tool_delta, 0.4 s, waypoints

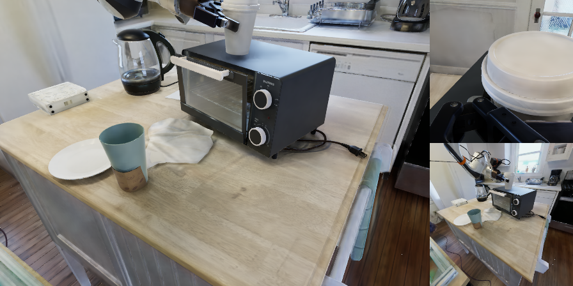R 64 124 719, 84 34 -42, -45 0 -89, 79. Camera 406, -2 54 84, 100 4 0

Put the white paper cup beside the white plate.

R530507488499499500499
